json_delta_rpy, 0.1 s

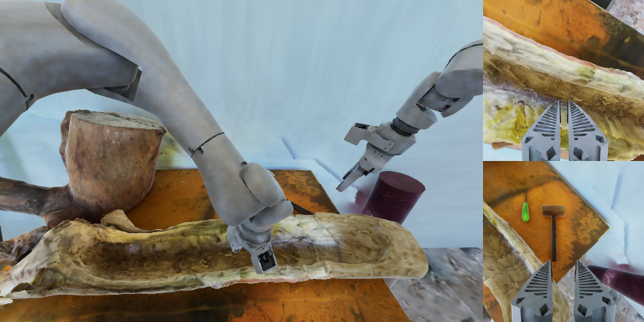R 381 -343 205, 30 17 -94, 74 -66 12, 59. L 234 20 59, 36 12 -93, -40 92 -3, 17. Base. Camera -116 24 581, 86 -1 -50, -1 -100 1

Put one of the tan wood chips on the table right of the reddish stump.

{"right": {"grip": 0.50}, "left": {"position": {"x": 0.0, "y": -0.4, "z": -0.9}}}
